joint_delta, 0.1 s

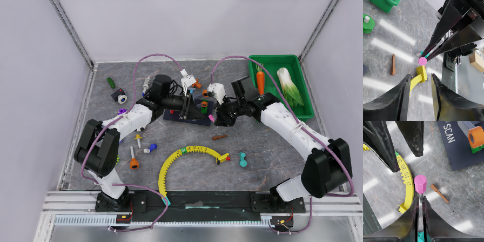R joints 27 85 68 -37 -31 -20, 276 -75 162, 19 68 -71, 86 -46 -21, 4. L joints -27 98 63 7 58 -16, 295 -18 186, 1 -97 -24, -75 -16 64, 29. Camera -149 24 948, 48 4 -88, 1 -100 -4

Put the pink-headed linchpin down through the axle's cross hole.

R500500500500500500496 L486495524440473534499
